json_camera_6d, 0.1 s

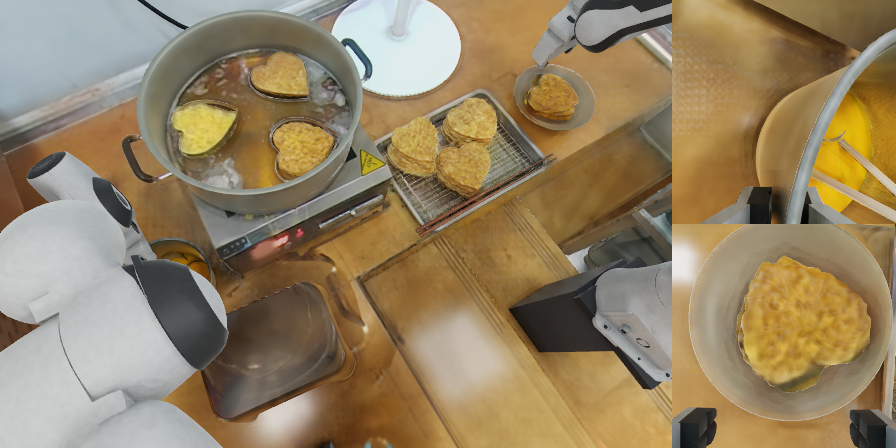R 566 -434 981, 0 33 94, -83 52 -18, 76. L -419 62 853, 21 57 80, 60 57 -56, 9. Camera 928, 0 -33 -95
{"right": {"position": [0.566, -0.434, 0.981], "rotation": [0.551, 0.788, -0.276, -0.835, 0.520, -0.182], "gripper": 0.076}, "left": {"position": [-0.419, 0.062, 0.853], "rotation": [0.771, -0.597, 0.223, 0.601, 0.567, -0.563], "gripper": 0.009}}

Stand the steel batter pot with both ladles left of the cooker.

{"right": {"position": [0.566, -0.434, 0.981], "rotation": [0.551, 0.787, -0.276, -0.834, 0.520, -0.181], "gripper": 0.078}, "left": {"position": [-0.421, 0.063, 0.864], "rotation": [0.772, -0.598, 0.215, 0.598, 0.570, -0.563], "gripper": 0.000}}
